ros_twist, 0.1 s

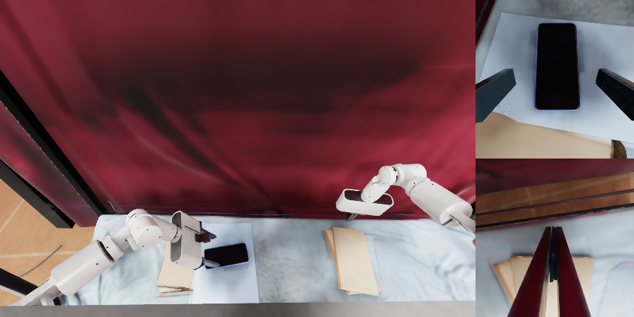R 542 -453 38, 14 -2 -99, -17 -99 0, 0. L 400 89 74, 9 -56 -83, -99 -17 0, 94. Base. Camera 57 -2 866, 71 0 -70, -1 -100 -1

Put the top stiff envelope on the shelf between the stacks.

right_twist: {linear: {x: 0.000, y: 0.000, z: 0.000}, angular: {x: 0.00, y: 0.00, z: 0.00}}
right_gripper: {position: 0.000}
left_twist: {linear: {x: 0.001, y: 0.003, z: 0.020}, angular: {x: 0.00, y: 0.00, z: 0.00}}
left_gripper: {position: 0.094}
cmd_vel: {linear: {x: 0.000, y: 0.000}, angular: {z: 0.00}}
